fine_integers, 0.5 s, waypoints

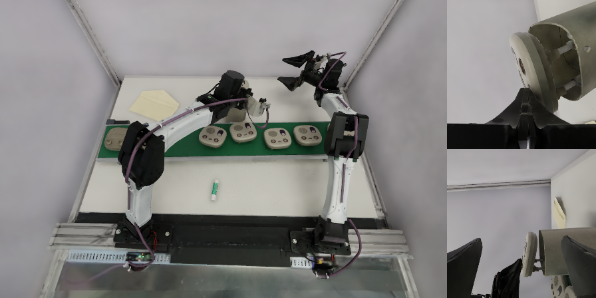R 637 -193 196, 61 79 -2, -4 0 -100, 88. L 506 2 211, 77 -38 -52, -46 23 -86, 0. Camera -124 11 844, 50 3 -87, 5 -100 -1
63722,-19278,19573,-15196,5430,-4893,8820,50588,229,21060,-12421,20023,-11255,0

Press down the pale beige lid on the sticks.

63722,-19278,19572,-15197,5440,-4886,8820,50392,-45,27770,-11816,19461,-12287,0
